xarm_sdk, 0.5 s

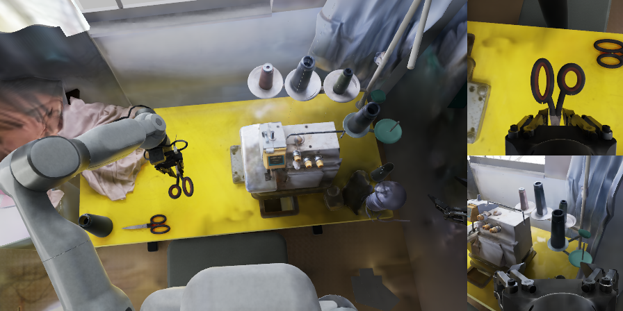R 296 -577 367, 72 39 -58, 49 -87 1, 89. L 436 144 106, -22 -18 -96, -22 97 -13, 24. Camera 111 -22 1324, 30 -2 -95, -5 -100 0
right.set_servo_cartesian([296.5, -577.2, 367.3, 178.6, -54.6, 30.5])
right.set_gripper_position(850)
left.set_servo_cartesian([436.0, 144.5, 105.6, -172.1, -14.6, -168.9])
left.set_gripper_position(231)

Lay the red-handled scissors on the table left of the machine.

right.set_servo_cartesian([295.7, -577.6, 366.4, 178.7, -54.4, 30.3])
left.set_servo_cartesian([360.8, 109.0, 107.0, -176.1, -20.1, -127.2])
left.set_gripper_position(0)
